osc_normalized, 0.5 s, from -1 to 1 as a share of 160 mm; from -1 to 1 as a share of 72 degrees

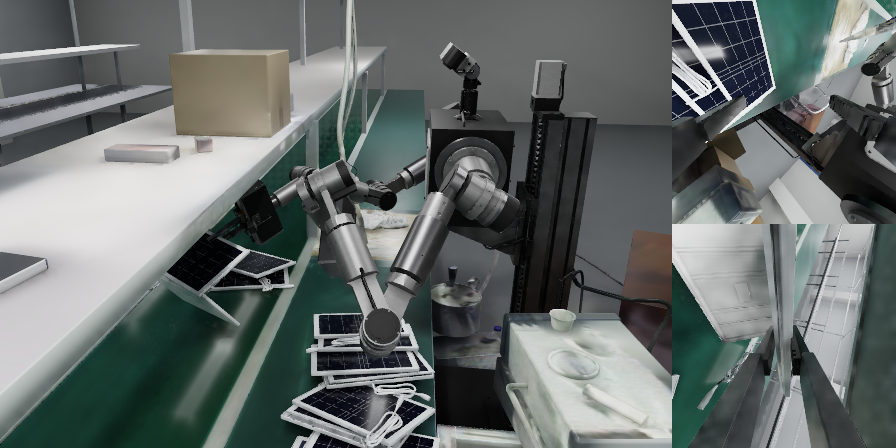R 607 164 202, 70 60 -39, 20 36 91, 14. L 239 254 214, -24 -68 -70, 2 -72 69, 88. Camera 122 1425 728, 13 -93 -34, -99 -14 0

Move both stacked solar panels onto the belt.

[-0.013, 0.059, -0.107, 0.000, -0.001, 0.006, 1.00, 0.000, 0.000, 0.000, 0.000, 0.000, 0.000, -0.91]
